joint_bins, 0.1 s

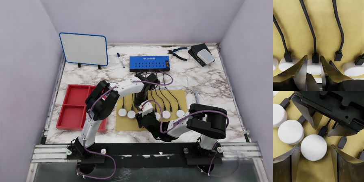R joints 71 102 28 42 39 20, 200 9 28, 80 42 -43, 48 -88 2, 58. L joints -47 122 89 -54 -3 -47, 251 16 24, 7 2 -100, -1 -100 -2, 24. Camera -162 41 962, 49 0 -87, -1 -100 0

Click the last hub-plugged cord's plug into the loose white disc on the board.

128 128 128 128 128 128 186 128 128 128 128 128 128 70
